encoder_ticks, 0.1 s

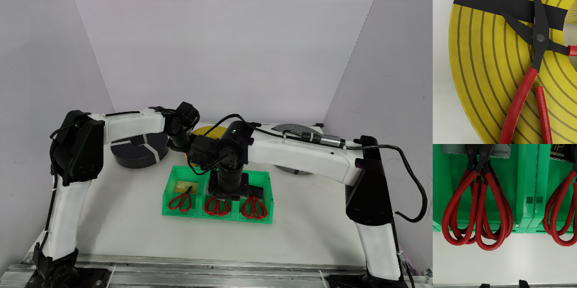R joints 68 121 115 -80 10 71, 189 -22 152, 18 0 -98, -6 -100 -2, 17. L joints -34 124 103 -43 -10 -19, 449 132 99, 45 -10 -89, -24 -97 -2, 17. Camera -170 7 662, 76 1 -65, 2 -100 1
2818,3424,3360,1132,2156,2853,17,1659,3460,3218,1557,1935,1837,17

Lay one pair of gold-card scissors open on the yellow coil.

2819,3389,3256,1260,2183,2845,16,1658,3426,3210,1561,1935,1836,16
